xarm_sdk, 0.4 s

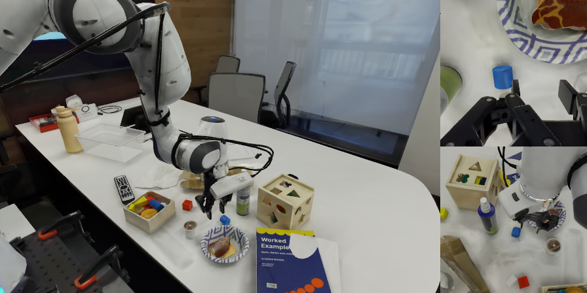R 559 -126 74, 1 0 -100, -96 30 -1, 48. Camera 39 -579 669, 69 57 -44, 63 -77 -1
arm.set_servo_cartesian([559.0, -126.2, 73.7, -179.2, 0.2, -107.2])
arm.set_gripper_position(462)

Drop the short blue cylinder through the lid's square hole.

arm.set_servo_cartesian([569.1, -125.5, 75.0, -179.0, 1.5, -129.9])
